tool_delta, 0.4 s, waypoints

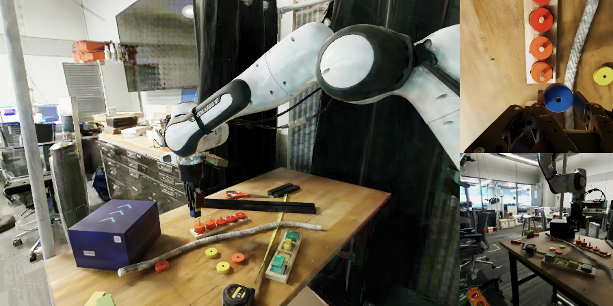R -129 371 714, 2 100 2, 46 0 -89, 36. Camera 471, -1 25 97, 100 5 0

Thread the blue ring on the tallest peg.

R495482509499497495465
